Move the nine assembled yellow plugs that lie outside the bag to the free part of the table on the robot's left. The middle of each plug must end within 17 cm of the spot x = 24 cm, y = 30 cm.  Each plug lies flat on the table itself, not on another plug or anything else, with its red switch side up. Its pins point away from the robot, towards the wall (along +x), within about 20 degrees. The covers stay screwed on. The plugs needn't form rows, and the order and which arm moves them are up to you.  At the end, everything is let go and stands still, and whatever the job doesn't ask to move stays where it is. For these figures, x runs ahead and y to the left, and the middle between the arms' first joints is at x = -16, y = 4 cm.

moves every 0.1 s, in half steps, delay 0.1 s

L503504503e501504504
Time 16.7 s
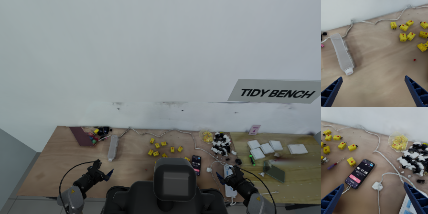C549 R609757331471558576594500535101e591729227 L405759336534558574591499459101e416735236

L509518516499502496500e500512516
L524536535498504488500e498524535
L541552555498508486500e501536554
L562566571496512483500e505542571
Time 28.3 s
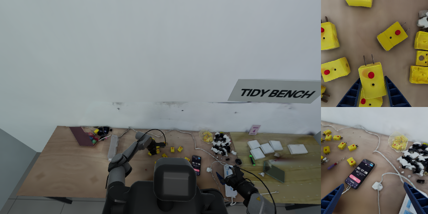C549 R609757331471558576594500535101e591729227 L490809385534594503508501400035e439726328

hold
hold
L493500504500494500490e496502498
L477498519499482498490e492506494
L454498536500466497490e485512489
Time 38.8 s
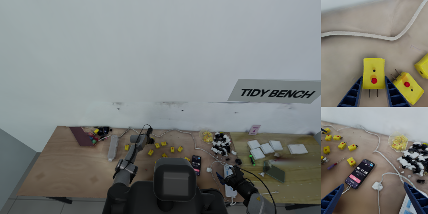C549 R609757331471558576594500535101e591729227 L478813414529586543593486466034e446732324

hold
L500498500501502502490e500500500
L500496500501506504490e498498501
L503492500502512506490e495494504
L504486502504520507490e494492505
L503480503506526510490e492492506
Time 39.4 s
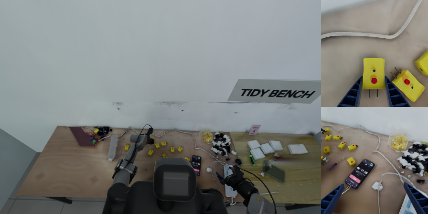C549 R609757331471558576594500535101e591729227 L478812414529586541590490458034e445731325

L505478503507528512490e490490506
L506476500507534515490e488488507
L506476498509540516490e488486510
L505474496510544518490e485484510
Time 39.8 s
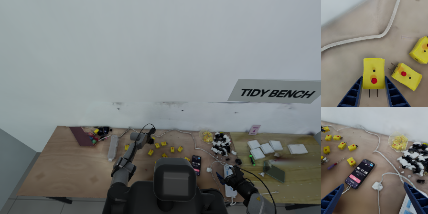C549 R609757331471558576594500535101e591729227 L479807413530587539577502437034e442729326

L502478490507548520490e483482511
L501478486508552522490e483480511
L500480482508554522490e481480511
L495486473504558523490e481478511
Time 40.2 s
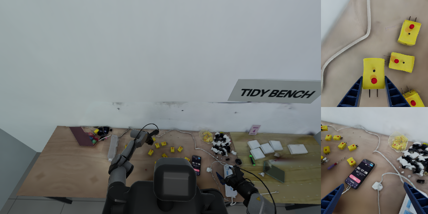C549 R609757331471558576594500535101e591729227 L479804410530590532547515413034e439725328

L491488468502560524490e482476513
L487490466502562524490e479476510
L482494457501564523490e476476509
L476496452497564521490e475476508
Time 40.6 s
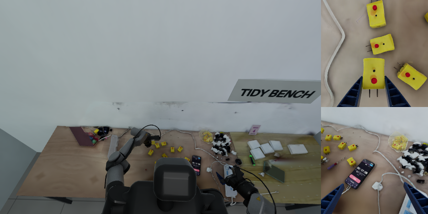C549 R609757331471558576594500535101e591729227 L477802403527594521506520402034e435721330

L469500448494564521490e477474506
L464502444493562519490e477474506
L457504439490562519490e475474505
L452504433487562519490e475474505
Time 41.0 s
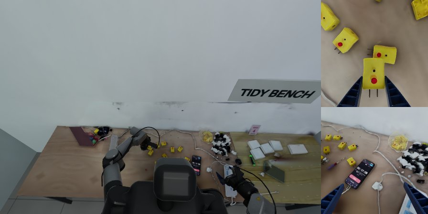C549 R609757331471558576594500535101e591729227 L470803391520598505458513410034e430716331

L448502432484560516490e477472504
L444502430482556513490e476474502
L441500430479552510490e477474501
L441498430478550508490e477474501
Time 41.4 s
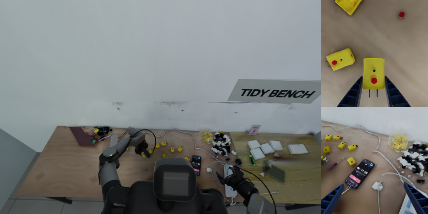C549 R609757331471558576594500535101e591729227 L459804376508599487423498436034e425711332

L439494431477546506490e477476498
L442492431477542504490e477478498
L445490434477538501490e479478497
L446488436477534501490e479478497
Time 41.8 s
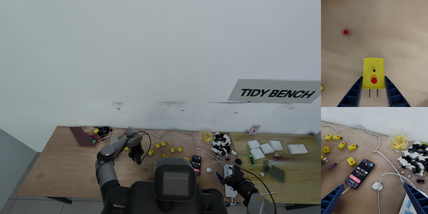C549 R609757331471558576594500535101e591729227 L447803362498595469407487466034e421707331

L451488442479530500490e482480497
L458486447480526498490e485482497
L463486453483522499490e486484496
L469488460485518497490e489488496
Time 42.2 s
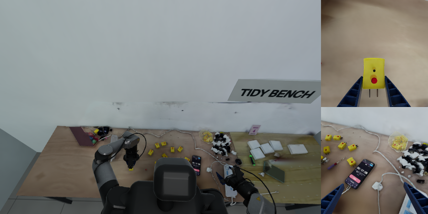C549 R609757331471558576594500535101e591729227 L437800348491589455402485490034e417703331

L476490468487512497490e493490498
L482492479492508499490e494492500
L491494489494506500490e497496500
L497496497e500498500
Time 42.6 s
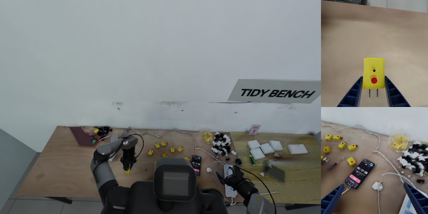C549 R609757331471558576594500535101e591729227 L433798344489586450401486498034e415701330

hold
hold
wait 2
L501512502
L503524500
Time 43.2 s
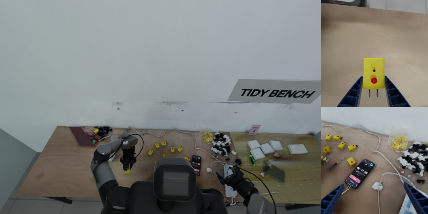C549 R609757331471558576594500535101e591729227 L433799344488586450401486499034e416702331

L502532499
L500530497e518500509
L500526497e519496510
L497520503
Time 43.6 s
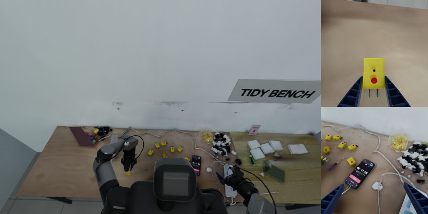C549 R609757331471558576594500535101e591729227 L433804343489585449401486499034e418704331

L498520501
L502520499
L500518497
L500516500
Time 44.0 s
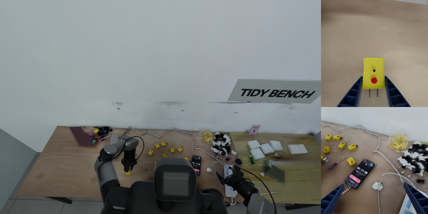C549 R609757331471558576594500535101e591729227 L433808343488586450401486499034e421705332

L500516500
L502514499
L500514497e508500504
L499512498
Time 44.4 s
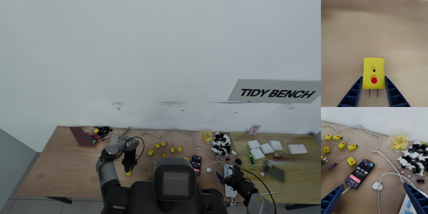C549 R609757331471558576594500535101e591729227 L433811343489585449401486498034e423707332

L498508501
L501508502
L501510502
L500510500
